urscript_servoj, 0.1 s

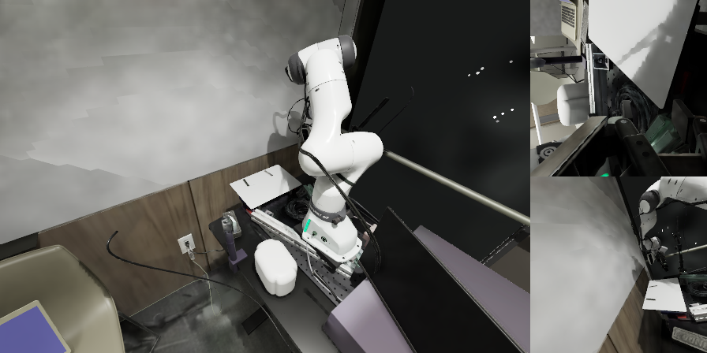R joints -17 41 -34 -115 37 82 89, 300 -187 114, -22 86 -47, 13 -45 -88, 41. Camera -309 501 732, 64 -47 -61, -59 -81 0
servoj([-0.3002, 0.7151, -0.5897, -2.0006, 0.6433, 1.4350, 1.5554])
rq_move(137)

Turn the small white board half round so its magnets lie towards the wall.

servoj([-0.2871, 0.6627, -0.5865, -2.0608, 0.6217, 1.4234, 1.5410])
